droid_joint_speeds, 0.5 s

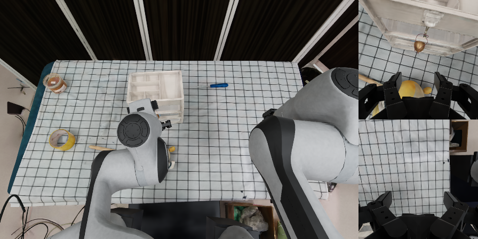R joints 0 -40 0 -153 1 112 45, 333 -247 317, -1 1 -100, -100 0 1, 85. L joints 32 -42 -67 -162 -57 149 -51, 386 104 194, 34 1 -94, 32 -94 11, 55. Camera 156 -3 885, 37 2 -93, 9 -100 1

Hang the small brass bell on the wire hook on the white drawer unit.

done
